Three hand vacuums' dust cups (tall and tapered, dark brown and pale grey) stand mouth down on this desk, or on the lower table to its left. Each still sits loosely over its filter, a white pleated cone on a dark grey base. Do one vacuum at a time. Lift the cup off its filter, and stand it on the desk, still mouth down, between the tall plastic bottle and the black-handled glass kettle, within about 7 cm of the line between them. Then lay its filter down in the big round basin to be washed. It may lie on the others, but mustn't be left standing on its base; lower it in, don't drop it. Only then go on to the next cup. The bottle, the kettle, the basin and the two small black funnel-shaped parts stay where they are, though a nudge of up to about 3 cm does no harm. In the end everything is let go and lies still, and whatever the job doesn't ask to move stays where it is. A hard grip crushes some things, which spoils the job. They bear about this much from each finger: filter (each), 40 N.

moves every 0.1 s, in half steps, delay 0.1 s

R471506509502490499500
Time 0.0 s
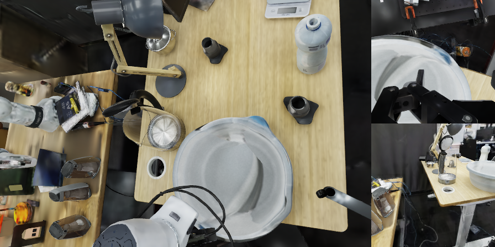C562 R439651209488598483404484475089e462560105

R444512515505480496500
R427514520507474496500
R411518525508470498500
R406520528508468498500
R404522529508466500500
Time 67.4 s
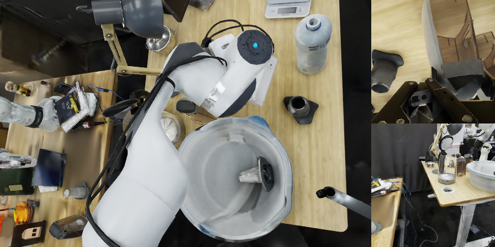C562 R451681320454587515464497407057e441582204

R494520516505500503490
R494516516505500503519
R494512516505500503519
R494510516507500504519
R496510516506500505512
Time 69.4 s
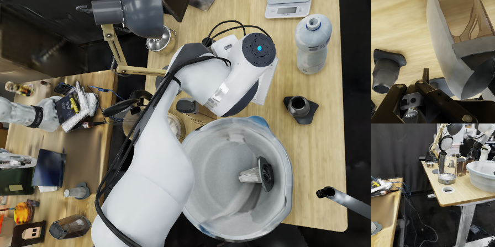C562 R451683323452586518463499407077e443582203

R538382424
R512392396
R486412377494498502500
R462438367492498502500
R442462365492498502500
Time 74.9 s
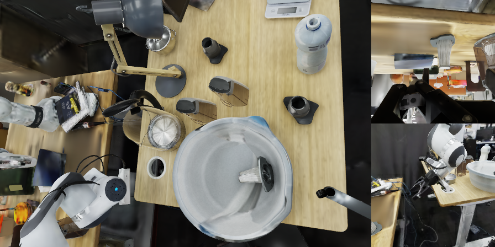C562 R301699231417555492509499400077e401575176

R396536488500488513500
R396536488499486511500
R395536490499486511500
R395536490499486511500
R394536488497488511500
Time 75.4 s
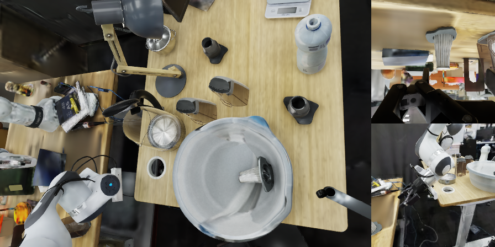C562 R283706230415551487514500401077e393586180

R400536486497488509500
R423528488496490507500
R434524489497492505500
R442518488497494503500
R447514489496494501500
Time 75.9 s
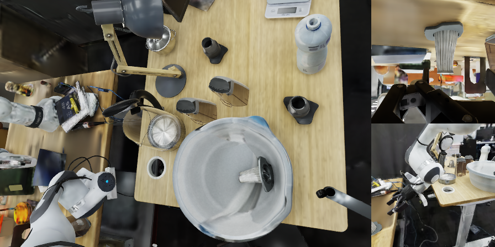C562 R270711229413547485518501402077e386597182

R452512487
R461512487
R467514487
R473514487
R476512489
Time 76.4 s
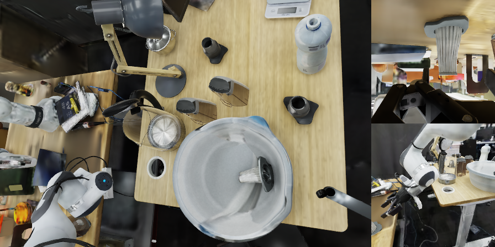C562 R263712228412545484518500402077e383603182

R476512489501496496500
R478512490501496496500
R483510491500496494500
R489510491500496494500
R493508490500496494500
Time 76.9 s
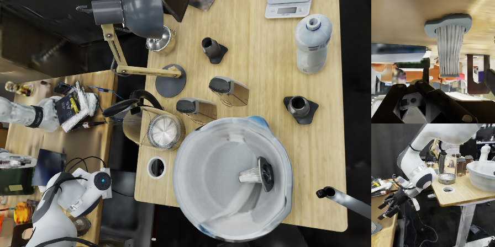C562 R260714228412545483519500402077e382606182

R495506491500496494500
R497506489500496494500
R497504489500496494500
R497504490
R498502494
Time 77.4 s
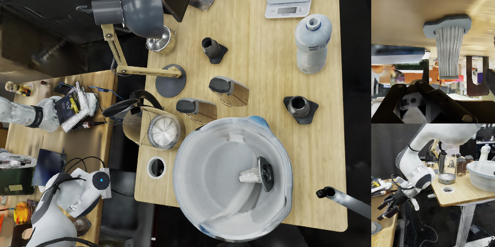C562 R260714227413546482520499402077e382606182

hold
R502502501
R503502503
R503502503
hold
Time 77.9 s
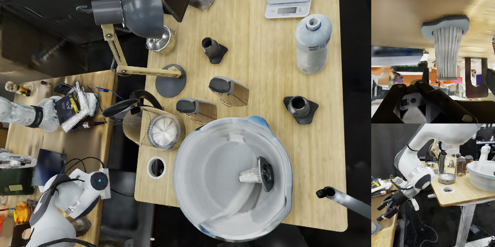C562 R260714227414547482520499402077e381606181

hold
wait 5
R472508496
R443518492
R430526490
R422538490
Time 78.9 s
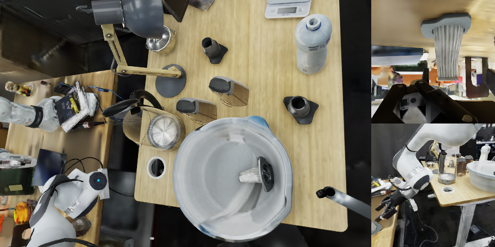C562 R255715226414546481521499402077e379610180

R421546495
R431544500
R443538505
R462526512502504501460
R477514515502504501460
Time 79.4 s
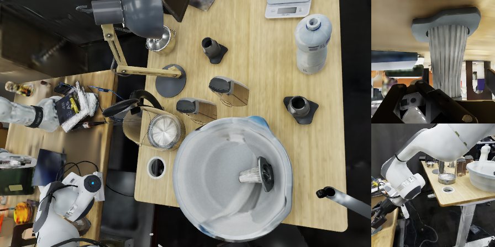C562 R244721222414547480522498402074e375622178

R489506518502504501460
R495502518502504499464
R498502515502504499475
R502502512502504499482
R500502508502504499482
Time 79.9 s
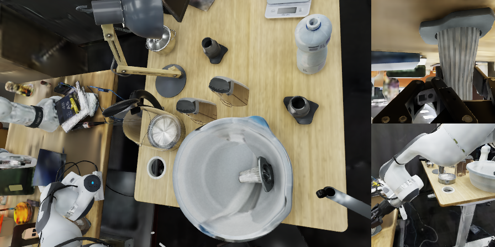C562 R242722224413546481521499402045e374626178

R502502506500502500482
R501504504
R502504499
R502502499
hold
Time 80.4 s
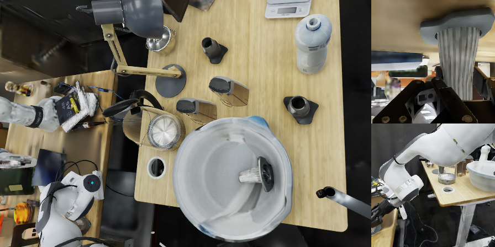C562 R242722224413547482520500402045e375625178

R502488499
R502472499
R502428499
R502384499
R503390497
R512414490
R519452486
R522480483
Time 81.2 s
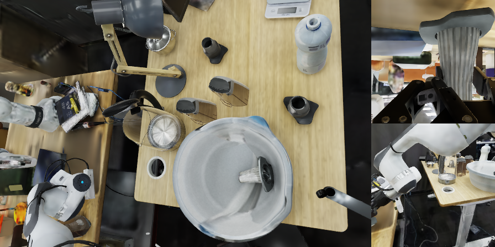C562 R240709226412545483519501402045e375619177

R520490483
R518488484
R514484485
R513490488
R514498492
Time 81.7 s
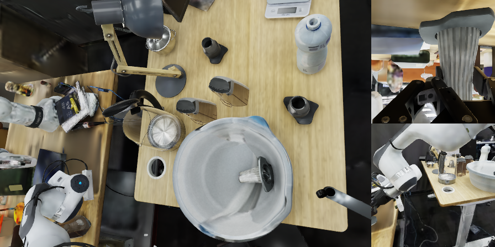C562 R241706225413546483520500402045e376616177

R511508495
R506510498
R502508499
R496504501
R494500502
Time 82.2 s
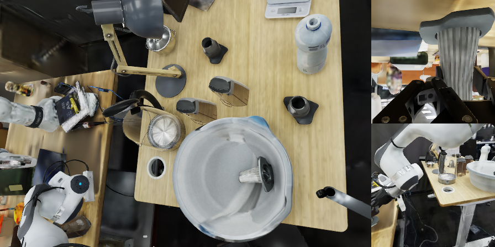C562 R243707224414547482520499402045e376613177

R494500502
R494500502
R494500502
R494500502
R494500502
R495500504
R495500504
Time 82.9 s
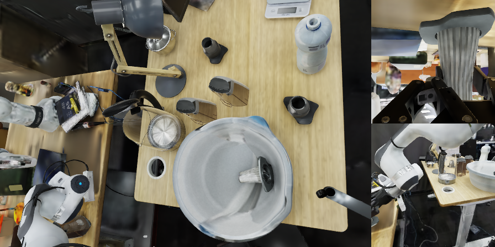C562 R243707224414547482520499402045e376613177

R495502504
R496504501
R496504501
R498504501
hold
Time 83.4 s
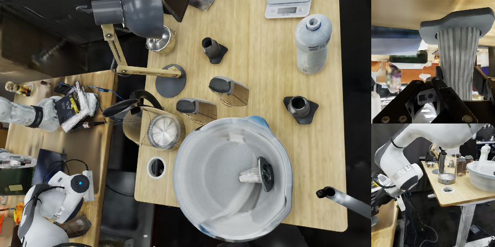C562 R243707224413546482520499402045e376614177

hold
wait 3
R529494500
R558486499499502498490
R585480497
R606468493499502490490
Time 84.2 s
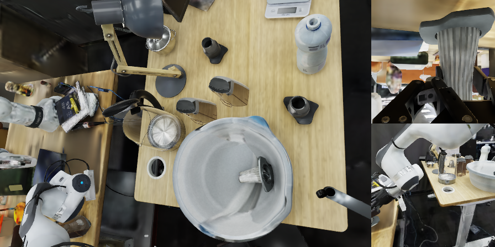C562 R246708226413547482520500402045e378611178

R619458487499502482490
R624452481499504475490
R629452478499504469490
R636456480500506465490
R640460485499510463490
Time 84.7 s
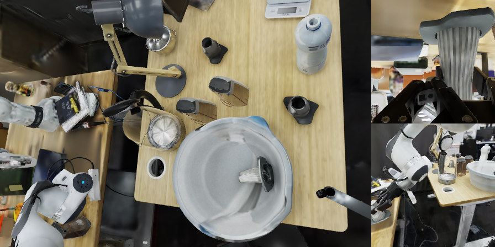C562 R261703226418555482520498402045e384597177

R639460489499512463490
R639460489499512463490
R636458488499512463490
R633454491499512463490
R631452492499512463490
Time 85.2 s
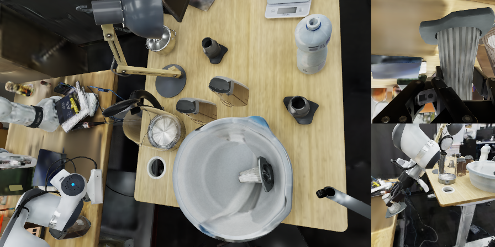C562 R280697226430569484516494402045e391582172

R629450492500514465490
R627448493500514466490
R627448493500514466490
R625448493500514466490
R623446492499512469490
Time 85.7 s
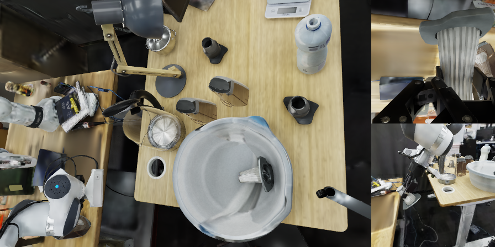C562 R298691228445582486511491401045e399571167

R622444490497512470490
R619444487495512470490
R619442487493512471490
R617442486494510473490
R615444486494510473490
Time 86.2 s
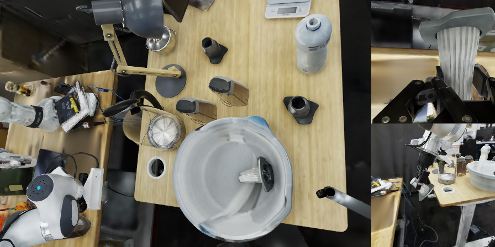C562 R317684230461591487506489401045e409563162

R613444487494510473490
R611446485494510475490
R609446486492510475490
R609446486492510475490
R609448486492510475490
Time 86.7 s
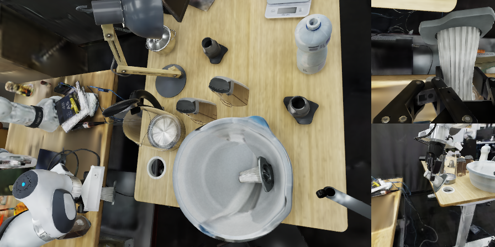C562 R335676231478596485501485401045e418558159

R607448487494510475490
R605450489494510475490
R605452489494510475490
R606454491494510475490
R606456493495510476490
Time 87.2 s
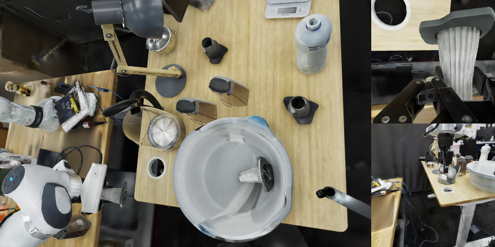C562 R354670231496598482496481402045e425555158

R605456495493508477490
R603458496493508477490
R604460498495508476490
R602462500494508475490
R600462499494508475490
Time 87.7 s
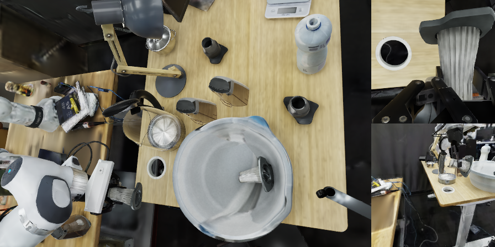C562 R373665231512597477491478403045e430554157

R598466500494508475490
R599470502495508476490
R601474501495508476490
R601480501497508482490
R600484499498510488490
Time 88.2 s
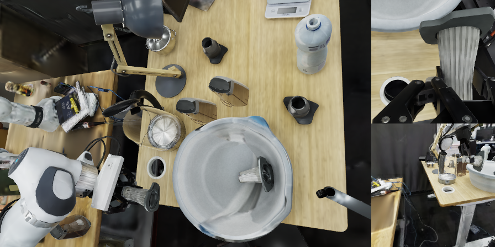C562 R391662232527592471486474404045e433554157

R599488497500510492490
R602496490501510498490
R602504486502510501490
R602508484501508504490
R597520483502508506490
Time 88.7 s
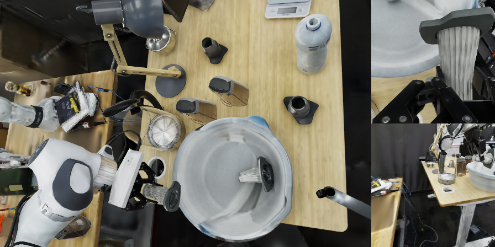C562 R410662234531590468479474406045e438553157

R592530487504508507490
R586538489507506508490
R581548490507506508490
R574556490507506508490
R570560489507506508490
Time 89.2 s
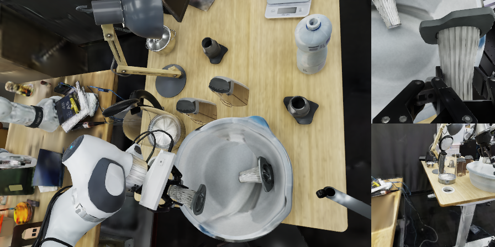C562 R428669233530589466474473407045e443552156

R564568489507506508490
R560576490507506508490
R556580491508506506490
R546590494507506504490
R535594498507506504490
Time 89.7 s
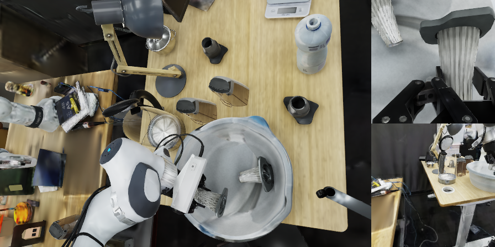C562 R440681230526590465470473408045e444553158

R525590501505504503490
R517576501505504503490
R505564503504504505490
R499554504504504507490
R495546506504504507490
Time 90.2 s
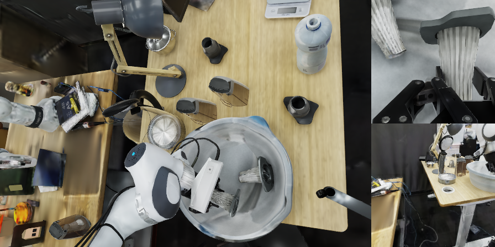C562 R444694230528589465469474409045e438555163

R495540506506504507490
R493532504506504507490
R493528504506504507490
R492526502506504507490
R490526503506502507490
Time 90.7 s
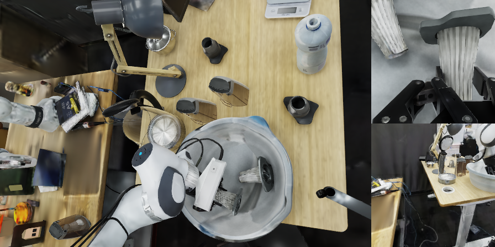C562 R444699230528589465469474409045e434556167

R490524503506502507490
R490520501505504509490
R490518501505504509490
R490514503507504508519
R490512503506504507519
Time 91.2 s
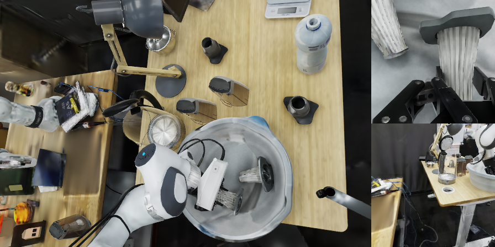C562 R445701230528589465469473409045e433557168

R489510503506502507519
R488508502506504507511
R489508503506504507500
R490508503506504507500
R492506500504502507500
